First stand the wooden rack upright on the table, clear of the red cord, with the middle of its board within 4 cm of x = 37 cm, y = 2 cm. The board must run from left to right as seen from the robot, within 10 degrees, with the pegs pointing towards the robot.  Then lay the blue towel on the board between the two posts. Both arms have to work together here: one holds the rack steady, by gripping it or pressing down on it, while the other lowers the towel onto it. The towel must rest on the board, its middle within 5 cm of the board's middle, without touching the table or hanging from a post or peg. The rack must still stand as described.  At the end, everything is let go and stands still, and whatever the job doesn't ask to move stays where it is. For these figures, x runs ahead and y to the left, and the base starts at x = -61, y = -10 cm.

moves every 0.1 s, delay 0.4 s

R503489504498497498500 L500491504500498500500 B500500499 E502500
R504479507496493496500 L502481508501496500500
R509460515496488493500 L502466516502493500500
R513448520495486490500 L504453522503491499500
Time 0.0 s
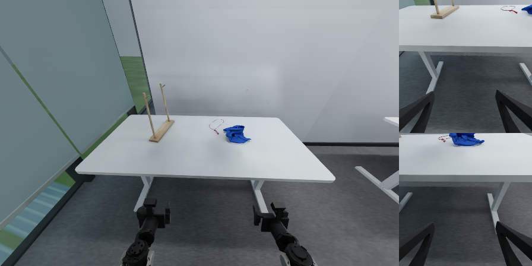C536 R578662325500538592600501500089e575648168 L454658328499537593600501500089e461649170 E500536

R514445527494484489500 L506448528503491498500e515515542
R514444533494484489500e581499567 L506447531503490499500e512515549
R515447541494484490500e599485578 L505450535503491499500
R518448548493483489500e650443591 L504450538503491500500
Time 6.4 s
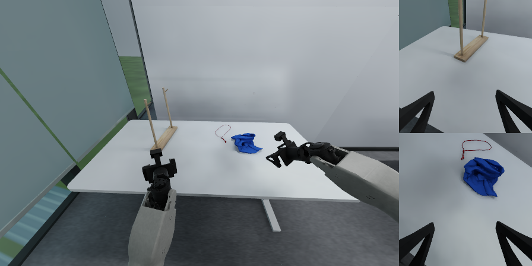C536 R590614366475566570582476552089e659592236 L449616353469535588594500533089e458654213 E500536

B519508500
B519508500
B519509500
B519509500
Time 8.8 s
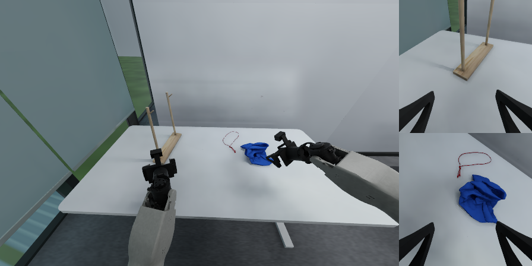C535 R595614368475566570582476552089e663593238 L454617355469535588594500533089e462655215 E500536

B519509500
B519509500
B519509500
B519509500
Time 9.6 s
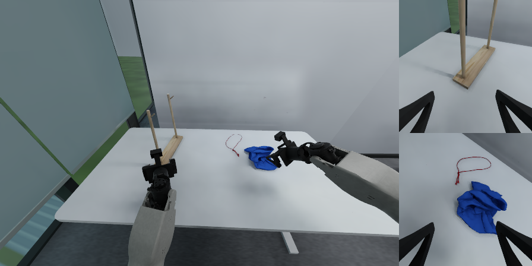C536 R593619367475566571582476552089e661597237 L452621355469535588594500533089e460659215 E500536

B519509500
B519509500
B514507500
B509505500
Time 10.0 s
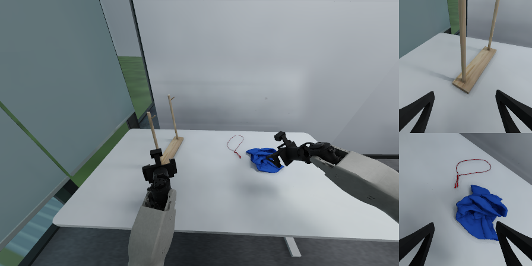C535 R593614370474566570582476553089e663592240 L452616356468535588594500534089e462654216 E500536

B505503500
hold
hold
hold
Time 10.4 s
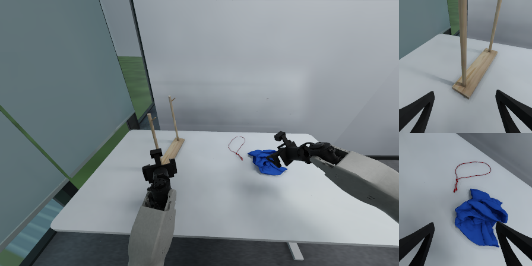C535 R594616370475566570582476552089e662594240 L452618357469535588594500533089e461656217 E500536

L497502509
L493505518500499500500
L489509528500499500487
L486510533500499500487
L487509530500500500493e482497524
L487508530500500500493e480496525
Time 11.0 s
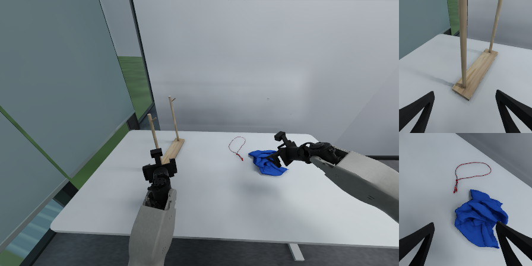C535 R592615368476566571583476551089e659594237 L451618359470535589595500532089e457656219 E500536

L485508532500499501493
L488507529500499501495
L490507526500500500488
L491507525500501500488e486495519
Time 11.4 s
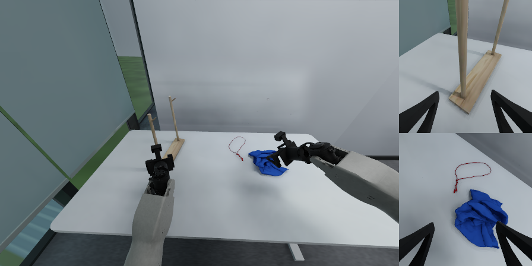C535 R592615368476566571583476551089e659594237 L447623370470536588594499533074e454655227 E500536

L489508525500500500482e484494519
L488507524500500501489
L493502514500500501460
L499501506500500500460
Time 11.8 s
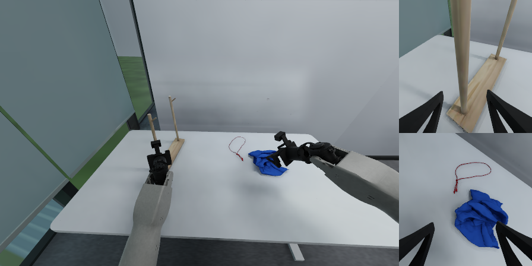C535 R592615368476566571583476551089e659594237 L443626382469535588594499533055e450653236 E500536

L502500501500500500469
L502500500500500500486
L501500500500500500486
L501501500500500500486
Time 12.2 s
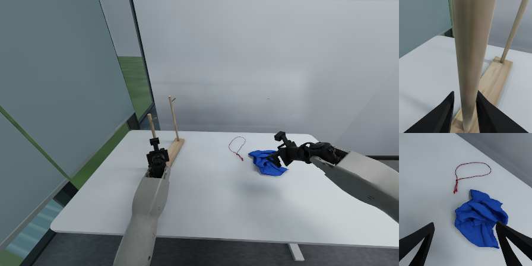C535 R592615368476566571583476551089e659594237 L439628388468535588594500534023e446652241 E500536

L501492500
L501484500
L500474499
L500463501e495495515
L501461502e494494516
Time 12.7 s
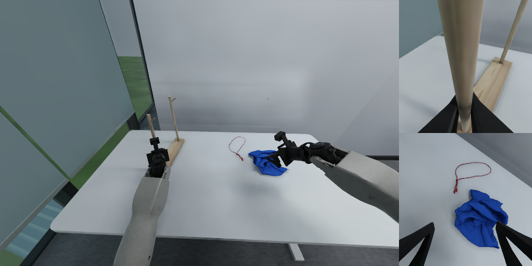C535 R592615368476566571583476551089e659594237 L439628389468535588594500534014e446652242 E500536

L500465502
L498474501503500501490
L499484501
L499490501
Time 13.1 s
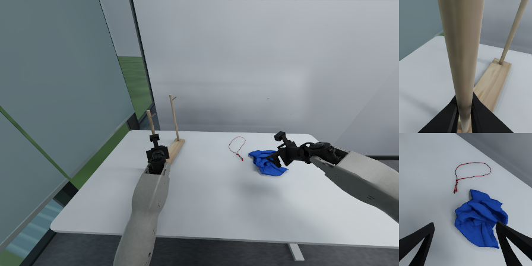C535 R592615368476566571583476551089e659594237 L440622388468538587594500534014e446651244 E500536

L499491501
L499491501
L499491501
L499493501
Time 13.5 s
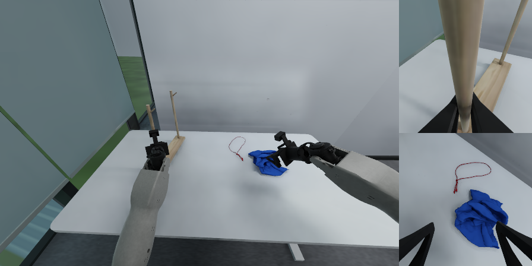C535 R592615368476566571583476551089e659594237 L440617388469538587594501533014e446650247 E500536

L500496500
hold
hold
hold
hold
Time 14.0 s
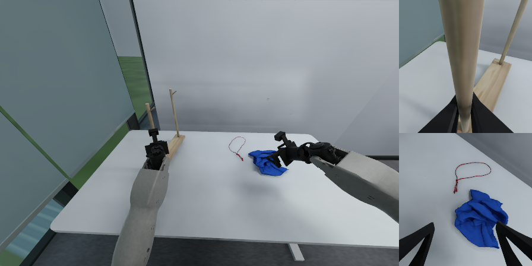C535 R592615368476566571583476551089e659593237 L440615388469536588594500534014e445650248 E500536

R503501504498495497500 L509500501500507500490
R505503508495490493500 L518499501500514500490
R511498514495489491500 L521499500500518500490
R514491518496489491500e503475523 L521501499500519501490e451491495
R513491518495488491500e502474525 L520502499499518501490e446487497
R513494518494487490500e500476526 L520501500500519501490e445483499
R514496519493485489500e497478529 L521498500500520501490
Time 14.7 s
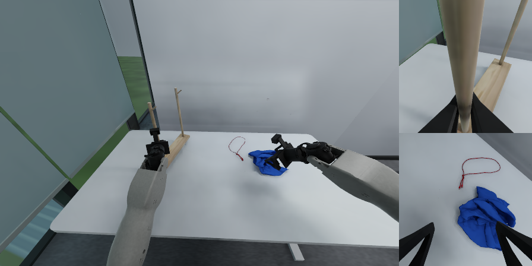C535 R591620368472572564576476560089e659591240 L445613389480535592598499521014e440649247 E500536

R515495520492484488500e494479532 L518495501501519501490
R515494522492483488500e492480534 L516496502501517501490
R514494522492482487500e490481536 L518498503500518501490e458475510
R513495522491482487500e488483537 L519501502499518501490e458472512
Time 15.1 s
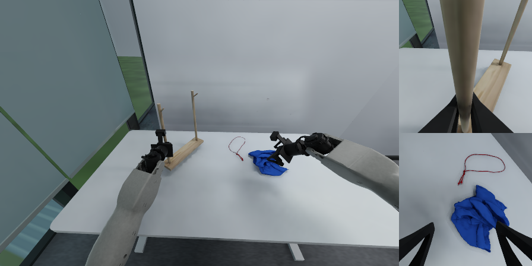C535 R594620372471578556566474570089e659585246 L456615388506536593600498494014e423645246 E500536

R513495522491482487500e486484538 L517498503500518501490e461471513
R513494522492482487500e484485537 L514496504500517500490
R512494522492483488500e483487536 L513495505501516500490
R509494521493484489500e482489534 L517496504500518500490
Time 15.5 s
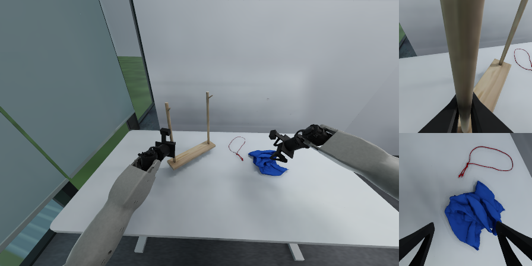C535 R598621376472585545551474582089e658581254 L466614388530535589595499468014e409638249 E500536

R506493520495487491500 L519497503500518500490
R504495516495488492500 L517497505500517500490
R505498514494488492500 L515494507501516499490
R505499515494488492500 L517498505500517499490
